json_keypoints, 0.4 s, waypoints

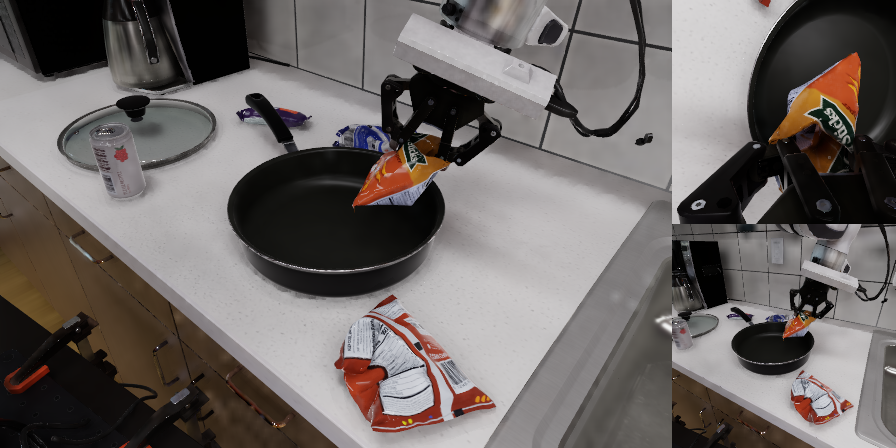R 509 -220 124, -10 27 -96, -24 93 29, 37. Camera 37 -425 423, 67 44 -60, 55 -83 0
{"arm": {"points": [520.7, -252.6, 239.2, 515.7, -246.2, 116.1, 501.8, -193.4, 132.7]}}

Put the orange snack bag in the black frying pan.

{"arm": {"points": [506.4, -244.3, 231.5, 505.2, -238.5, 108.3, 495.7, -184.5, 124.1]}}
